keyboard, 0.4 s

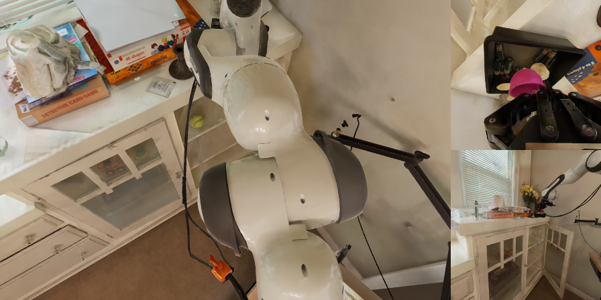R 20 651 734, -5 78 63, -99 -14 9, 7. Camera 1138, 0 90 44, 100 0 0

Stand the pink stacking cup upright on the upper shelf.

> f1 w1 x7
